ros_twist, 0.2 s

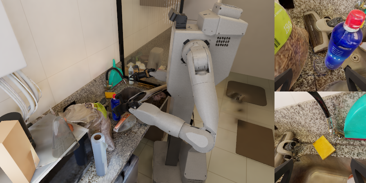R 452 -256 446, 95 -1 -32, -11 -95 -31, 89. L 490 179 444, 66 -53 -52, -60 -80 6, 80. Camera 261 1120 1244, 7 -82 -56, -100 -9 0

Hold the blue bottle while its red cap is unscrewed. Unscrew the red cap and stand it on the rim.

right_twist: {linear: {x: 0.000, y: 0.000, z: 0.000}, angular: {x: 0.00, y: 0.00, z: 0.00}}
right_gripper: {position: 0.089}
left_twist: {linear: {x: 0.028, y: -0.035, z: 0.018}, angular: {x: -0.04, y: -0.02, z: -0.58}}
left_gripper: {position: 0.080}
